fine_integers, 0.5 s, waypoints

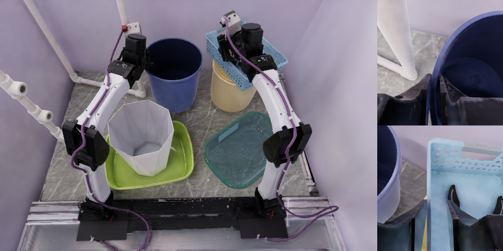R 533 -153 356, 87 37 -32, 45 -86 24, 28. L 529 160 299, 91 4 -42, 13 -98 18, 13. Camera -170 16 954, 51 -4 -86, -2 -100 3
53343,-15263,35590,-23561,-7985,-17756,2764,52881,16019,29871,25617,3161,16427,1253

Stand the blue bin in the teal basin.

50859,-15856,38297,-24219,-7664,-16998,2828,52880,16020,29865,25621,3147,16401,0
